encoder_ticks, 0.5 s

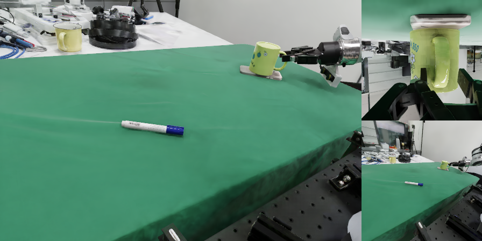R joints -87 77 42 -69 28 105 -124, 534 -440 81, 67 70 -26, -72 69 1, 43. Camera 38 359 315, 67 -52 -53, -55 -83 12
1063,2928,2528,1266,2372,3242,642,43

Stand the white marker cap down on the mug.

1018,2814,2528,1141,2366,3292,646,42
